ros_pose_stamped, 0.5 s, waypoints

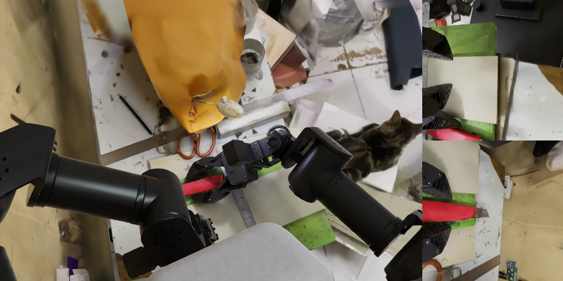R 352 16 40, -10 81 -57, 99 11 -1, 44. L 221 1 85, 5 -16 -99, 98 20 1, 37. Camera 130 12 1134, 29 -5 -96, -18 -98 0
right_pose: {position: {x: 0.3524, y: 0.0160, z: 0.0401}, orientation: {x: -0.591, y: -0.661, z: -0.306, w: 0.347}}
right_gripper: {position: 0.0442}
left_pose: {position: {x: 0.2211, y: 0.0013, z: 0.0850}, orientation: {x: 0.629, y: 0.773, z: -0.047, w: 0.070}}
left_gripper: {position: 0.0367}

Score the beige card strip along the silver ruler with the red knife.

right_pose: {position: {x: 0.3533, y: 0.0159, z: 0.0390}, orientation: {x: -0.591, y: -0.662, z: -0.307, w: 0.344}}
right_gripper: {position: 0.0113}
left_pose: {position: {x: 0.2210, y: 0.0013, z: 0.0850}, orientation: {x: 0.629, y: 0.773, z: -0.048, w: 0.070}}
left_gripper: {position: 0.0362}
